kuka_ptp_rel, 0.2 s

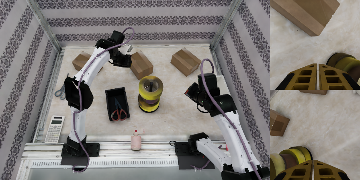R joints 13 49 59 -60 5 48, 227 -267 240, 64 6 -77, -45 -78 -43, 0. L joints -23 122 122 -67 19 -10, 427 43 195, 21 -44 -87, -37 -86 34, 0. Camera -169 3 961, 49 1 -87, -1 -100 -1

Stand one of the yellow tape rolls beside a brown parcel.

L: PTP_REL {A1 -1.99, A2 -2.17, A3 -0.21, A4 -2.22, A5 -0.13, A6 -6.40}
